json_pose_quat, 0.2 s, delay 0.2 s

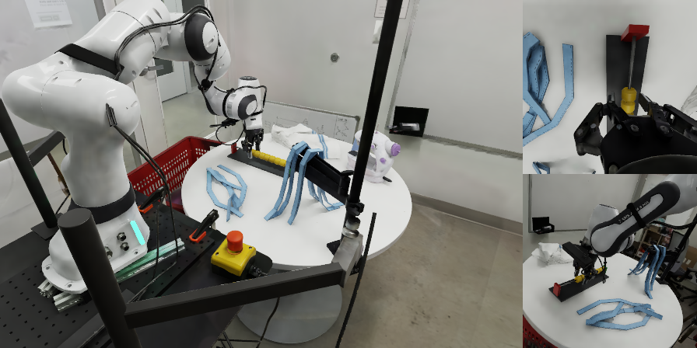R 718 94 45, 11 2 -99, 99 -5 11, 56. Camera -259 -560 687, 71 45 -54, 53 -85 0
{"arm": {"position": [0.718, 0.094, 0.045], "rotation": [0.033, 0.722, 0.690, 0.046], "gripper": 0.056}}

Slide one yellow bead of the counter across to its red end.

{"arm": {"position": [0.721, 0.095, 0.044], "rotation": [0.035, 0.720, 0.692, 0.049]}}
